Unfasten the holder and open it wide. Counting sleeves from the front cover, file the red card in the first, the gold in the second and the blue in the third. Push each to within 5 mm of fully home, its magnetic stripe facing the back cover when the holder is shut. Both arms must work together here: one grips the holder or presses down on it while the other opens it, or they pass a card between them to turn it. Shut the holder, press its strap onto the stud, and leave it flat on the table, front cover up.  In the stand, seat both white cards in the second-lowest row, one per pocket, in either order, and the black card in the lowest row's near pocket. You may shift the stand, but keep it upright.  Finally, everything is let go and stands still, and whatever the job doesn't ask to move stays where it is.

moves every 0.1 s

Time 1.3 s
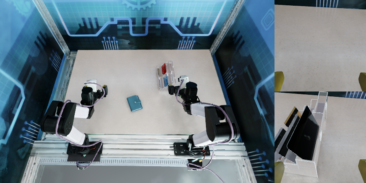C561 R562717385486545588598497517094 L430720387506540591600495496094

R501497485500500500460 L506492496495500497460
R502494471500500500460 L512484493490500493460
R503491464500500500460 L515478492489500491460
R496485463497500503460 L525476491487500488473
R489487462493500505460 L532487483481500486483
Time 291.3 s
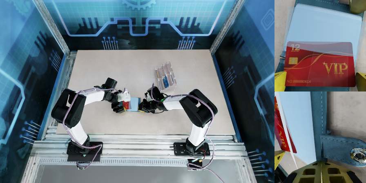C561 R498739349431572507572569493000 L476737360552585507513501401085

R502506498 L496501503500511499490
R503506497 L496501503500514499490
R503506497 L497500502500516499490
R503506497 L496500501500516499490
R503506497 L493500500500513500490
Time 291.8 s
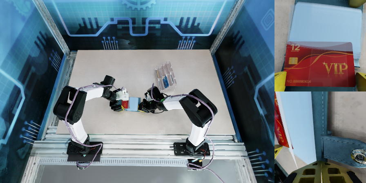C561 R498739350431572508572569493000 L474738362554584501502501400085

R503506497498500498500 L491500499500510501490
R503506497498500498500 L490499499500507501490
R504506497498500498500 L489499499500505502490
R504506497498500498500 L491500499499505502490
R504506496498500498500 L491499498499504502490
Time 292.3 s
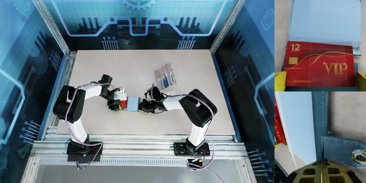C561 R498739350431572508572569493000 L470738362554584500499501400085

R504506496498500497500 L491499498499504502490
R504506497498500497500 L493499497499505502490
R504506497498500498500 L496498497499505501490
R504506496498500498500 L498498496499505501490
R504506496498500497500 L500498497499504501490
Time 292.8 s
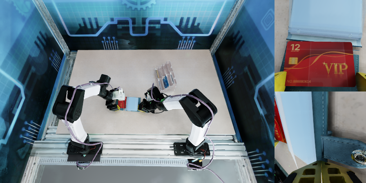C561 R498739350431572508572569493000 L468738363553585500498501400085

R504506497498500497500 L501498497499504500490
R504506496498500497500 L501498497499504500490
R504506496498500498500 L501497497499504500490
R504506497498500498500 L501498497499503500490
R504506497498500497500 L501499497
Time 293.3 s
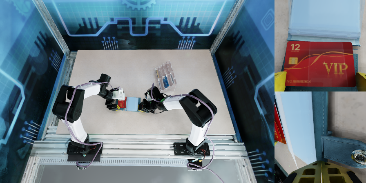C561 R498739350431572508572569493000 L468737363552585499496502400085

R504506496498500497500 L501500497
R504506496498500498500 L501500498
R504506496498500497500
R504506497498500497500
R504506497498500497500
R504506496498500497500
R504506496498500498500
R504506497498500497500
R504506497498500497500 L503491502500503502490
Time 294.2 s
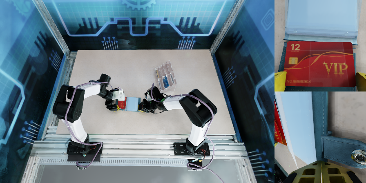C561 R498739350431572508572569493000 L468737362552586498495500400085

R504506496498500497500 L504482503500505505490
R504506496498500497500 L512481502500505504490
R504506497498500497500 L518487495499504504490
R504506497498500497500 L513497489498502505490
R504506497498500498500 L512502490498500505490
